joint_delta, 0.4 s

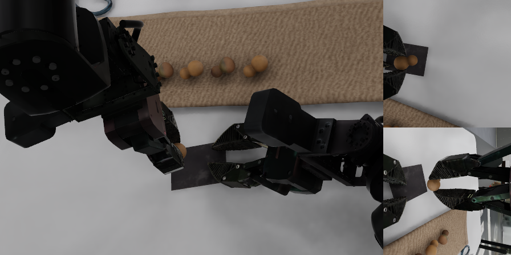R joints -19 -23 46 -81 -10 3 43, 396 89 10, 13 90 -41, 99 -14 0, 19. L joints -84 29 -97 -97 -100 -82 -4, 390 131 50, 0 5 -100, 94 34 2, 22. Camera 149 -211 710, 35 41 -84, 14 -91 -39

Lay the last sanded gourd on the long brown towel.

R502499503503502504500499 L387520398509434569633478
